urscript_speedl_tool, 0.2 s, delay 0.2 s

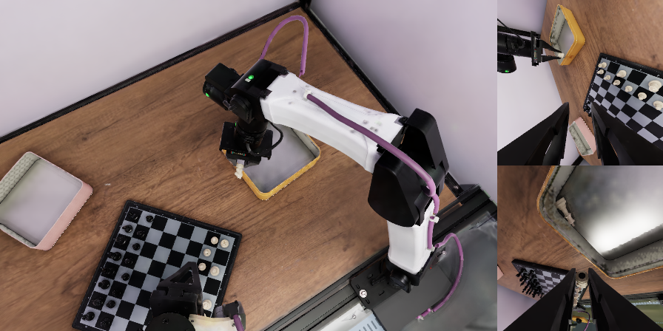R -7 653 248, -16 97 -18, 98 13 -13, 17. L -86 562 9, 11 67 73, 1 74 -67, 29. Camera 750, 1 94 34, 100 -2 0

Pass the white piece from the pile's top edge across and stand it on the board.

speedl(in_tool([-0.132, -0.024, 0.026, 0.08, -0.41, 0.07]), a=5) # right
rq_move(224) # right
speedl(in_tool([0.009, -0.003, 0.017, -0.01, 0.01, -0.01]), a=5) # left
rq_move(164) # left
